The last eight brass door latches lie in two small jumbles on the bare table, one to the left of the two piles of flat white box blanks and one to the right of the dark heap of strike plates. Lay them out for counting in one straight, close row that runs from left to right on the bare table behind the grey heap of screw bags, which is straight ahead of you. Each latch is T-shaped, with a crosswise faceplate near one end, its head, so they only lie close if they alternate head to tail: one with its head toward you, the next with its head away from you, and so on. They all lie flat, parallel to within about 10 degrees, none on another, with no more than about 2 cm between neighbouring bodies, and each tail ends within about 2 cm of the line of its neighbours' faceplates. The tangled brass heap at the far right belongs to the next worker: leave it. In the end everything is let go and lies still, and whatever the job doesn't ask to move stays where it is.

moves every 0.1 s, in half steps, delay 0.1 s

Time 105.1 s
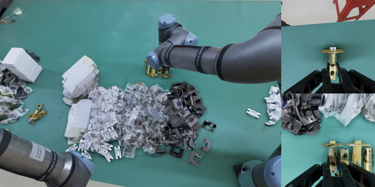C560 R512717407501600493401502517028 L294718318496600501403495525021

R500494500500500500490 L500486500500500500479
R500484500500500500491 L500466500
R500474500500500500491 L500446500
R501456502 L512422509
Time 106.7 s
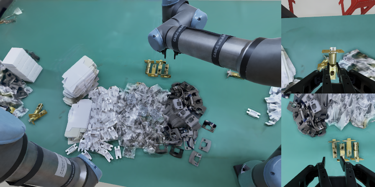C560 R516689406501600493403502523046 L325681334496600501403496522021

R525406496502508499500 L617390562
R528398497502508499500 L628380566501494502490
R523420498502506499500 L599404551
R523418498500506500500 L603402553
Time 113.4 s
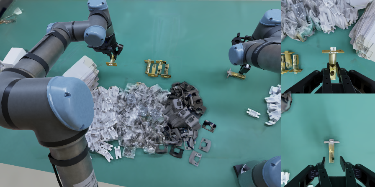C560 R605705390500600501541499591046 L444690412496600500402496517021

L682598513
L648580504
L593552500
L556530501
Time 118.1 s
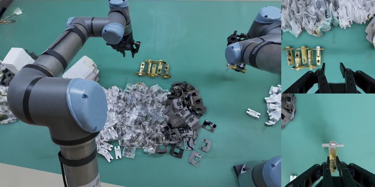C560 R598698388501600501549499587021 L458685413497600500402497518045

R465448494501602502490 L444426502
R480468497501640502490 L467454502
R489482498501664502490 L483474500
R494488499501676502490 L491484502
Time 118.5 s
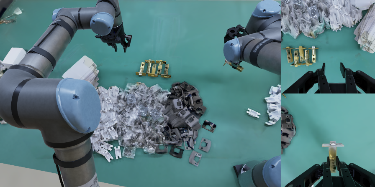C560 R594693388501600501576499565021 L452678413497600500402497518045

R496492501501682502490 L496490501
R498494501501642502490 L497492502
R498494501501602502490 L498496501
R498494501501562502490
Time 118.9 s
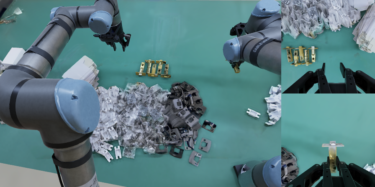C560 R593693387501600500600499504021 L451676414497600500402497518045

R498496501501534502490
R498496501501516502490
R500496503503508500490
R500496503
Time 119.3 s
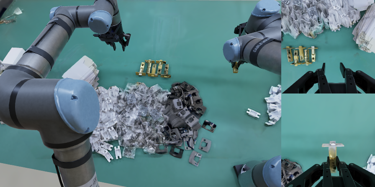C560 R593692387501600500599500484021 L451676414497600500402497518045

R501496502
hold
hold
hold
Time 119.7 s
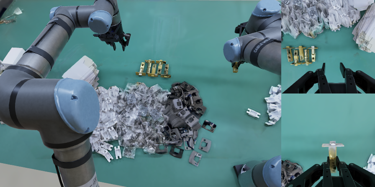C560 R593692388500600502598500482021 L451676414497600500402497518045

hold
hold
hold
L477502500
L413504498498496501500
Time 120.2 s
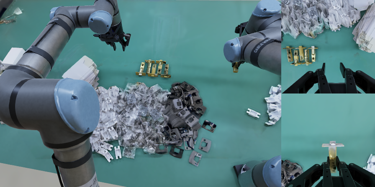C560 R593692388501600502598500483021 L451676414497600500402497518045

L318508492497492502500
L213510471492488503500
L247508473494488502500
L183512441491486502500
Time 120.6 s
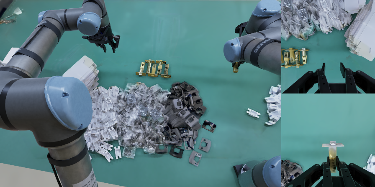C560 R593692388501600502599500483021 L428678412496600498401497515045

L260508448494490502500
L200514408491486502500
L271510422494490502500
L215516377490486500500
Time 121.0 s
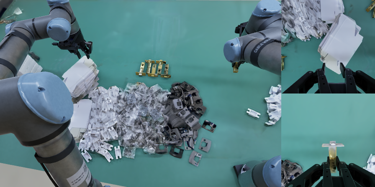C560 R593692388501600502598500483021 L400679406496600495401496510045

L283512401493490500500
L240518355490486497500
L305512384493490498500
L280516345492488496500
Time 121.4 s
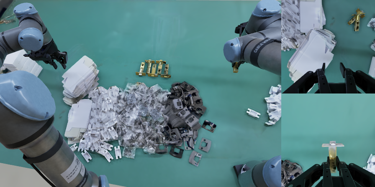C560 R593692388501600501598500483021 L370682393496600491400497505045

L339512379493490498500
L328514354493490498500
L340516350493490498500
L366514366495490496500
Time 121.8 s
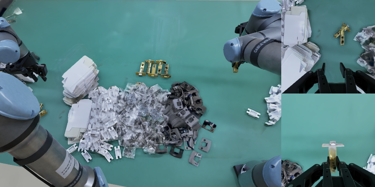C560 R593692388501600501598500483021 L347684376498599488400498501045

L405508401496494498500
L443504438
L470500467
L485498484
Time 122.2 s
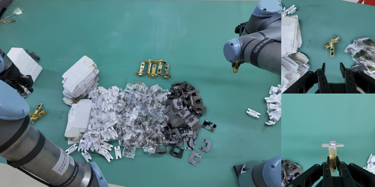C560 R593692388501600501598500483021 L334685363500599485400500498045

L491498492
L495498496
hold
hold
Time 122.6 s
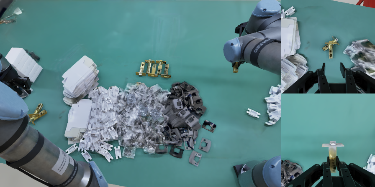C560 R593692388501600501598500483021 L333685361500599485400500498045

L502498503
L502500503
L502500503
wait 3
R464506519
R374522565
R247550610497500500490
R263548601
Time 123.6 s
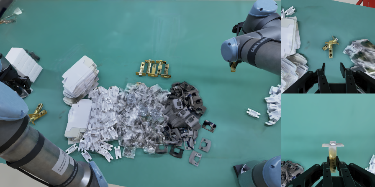C560 R585693392500600501598500483021 L333685362500599486400499498045

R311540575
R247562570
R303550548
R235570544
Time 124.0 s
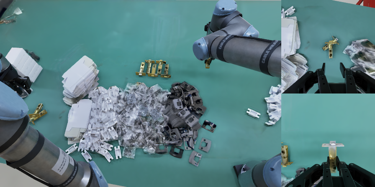C560 R557699403501600500598499483021 L333685362500599485400499498045

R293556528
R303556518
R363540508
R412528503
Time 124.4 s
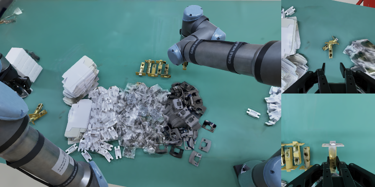C560 R531706406501600500599499483021 L333685362500599485400499498045

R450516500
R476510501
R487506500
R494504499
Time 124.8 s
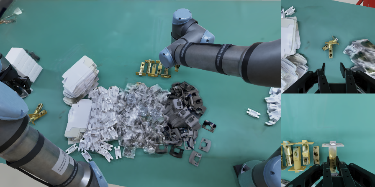C560 R526708407501600500598499483021 L333685362500599485400499498045

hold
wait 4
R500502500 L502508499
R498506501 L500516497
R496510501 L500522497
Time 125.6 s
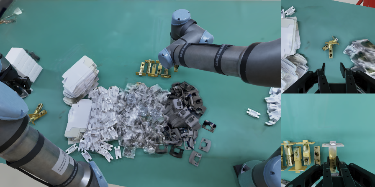C560 R525708407501600500598499483021 L333685362500599485400500498045

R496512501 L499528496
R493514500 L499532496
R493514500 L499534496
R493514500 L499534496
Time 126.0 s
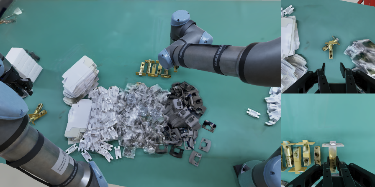C560 R524710407501600500598499483021 L333688361500599485400499498045

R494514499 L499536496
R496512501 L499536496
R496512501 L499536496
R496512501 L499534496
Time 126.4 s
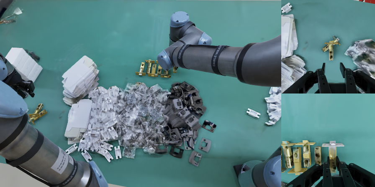C560 R524711407501600500598499483021 L333692361500599485400499498045

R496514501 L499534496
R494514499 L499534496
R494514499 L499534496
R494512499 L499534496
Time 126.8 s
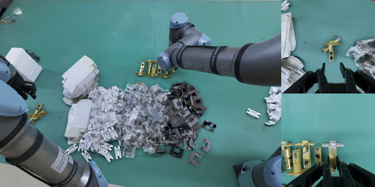C560 R523713407501600500598499483021 L333696360500599485400499498045

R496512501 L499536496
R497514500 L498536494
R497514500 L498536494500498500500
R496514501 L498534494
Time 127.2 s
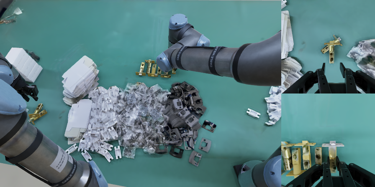C560 R523714407501600500598499483021 L333700360500599485400500498045

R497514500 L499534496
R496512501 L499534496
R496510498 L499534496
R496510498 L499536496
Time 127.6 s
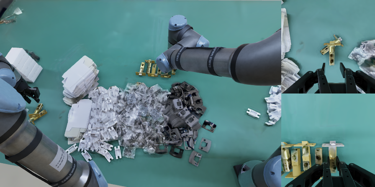C560 R522715407501600500598499483021 L333704359500599485400500497045

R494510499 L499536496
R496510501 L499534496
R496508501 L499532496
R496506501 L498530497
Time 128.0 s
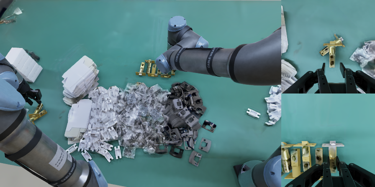C560 R522717407501600500598499483021 L333709358500599485400500497045

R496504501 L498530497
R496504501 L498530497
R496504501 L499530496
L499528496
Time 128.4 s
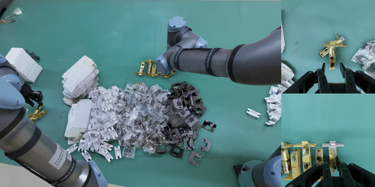C560 R521717407501600500598499483021 L333712358500599485400500497045

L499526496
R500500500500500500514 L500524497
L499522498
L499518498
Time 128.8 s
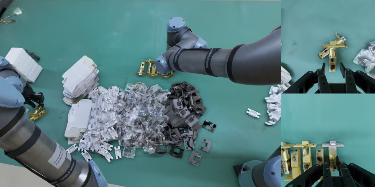C560 R521718407501600500598499483021 L333715357500599485400500497045

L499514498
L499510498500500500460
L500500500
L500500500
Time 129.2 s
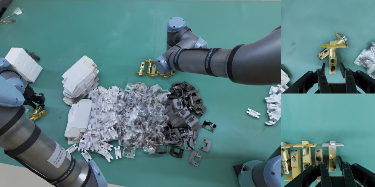C560 R521718407501600500598499483035 L333717357500599485400500497045

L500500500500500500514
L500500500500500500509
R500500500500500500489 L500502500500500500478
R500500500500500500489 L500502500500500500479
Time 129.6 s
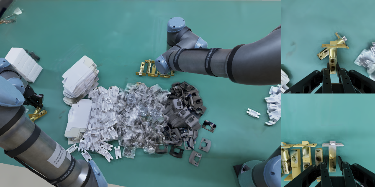C560 R521718407501600500598499483035 L333717357500599485400500497023

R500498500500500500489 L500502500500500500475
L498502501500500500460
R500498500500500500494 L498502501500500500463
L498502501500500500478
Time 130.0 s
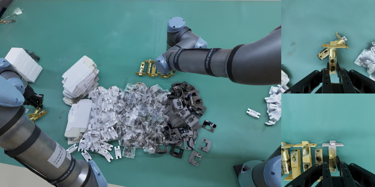C560 R521718407501600500598499483024 L333717357500599485400500497021

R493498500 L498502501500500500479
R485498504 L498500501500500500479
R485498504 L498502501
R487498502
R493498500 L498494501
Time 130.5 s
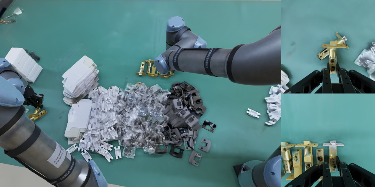C560 R520717407501600500598499483023 L333717357500599485400500497021

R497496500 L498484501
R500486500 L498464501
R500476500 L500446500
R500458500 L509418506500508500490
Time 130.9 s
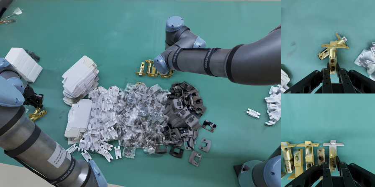C560 R519716407501600500598499483023 L333715357500599485400500497021

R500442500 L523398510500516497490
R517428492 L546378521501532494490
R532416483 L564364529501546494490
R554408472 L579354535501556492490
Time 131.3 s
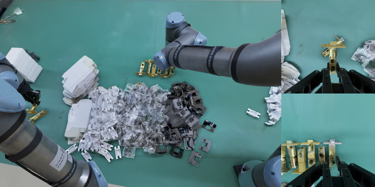C560 R520709407501600500598499483023 L337703358501599485400501505021

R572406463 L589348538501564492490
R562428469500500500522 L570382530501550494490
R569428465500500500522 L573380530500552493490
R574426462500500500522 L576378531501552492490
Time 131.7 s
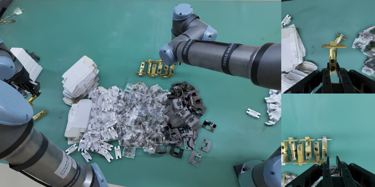C560 R528699403501600500598499483023 L346687363500599485404505529021

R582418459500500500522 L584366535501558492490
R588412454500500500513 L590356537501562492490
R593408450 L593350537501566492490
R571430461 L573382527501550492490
